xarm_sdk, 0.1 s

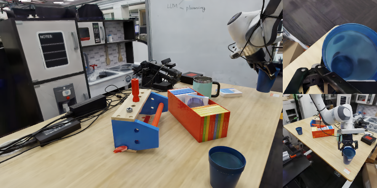R 380 -467 105, -43 -44 -79, -71 70 0, 77. Camera 302 567 360, 61 -70 -36, -76 -64 -5
arm.set_servo_cartesian([379.8, -467.3, 104.9, -179.8, -38.0, -134.6])
arm.set_gripper_position(742)

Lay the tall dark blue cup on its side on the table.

arm.set_servo_cartesian([379.4, -420.3, 125.1, -182.8, -19.8, -130.2])
arm.set_gripper_position(362)
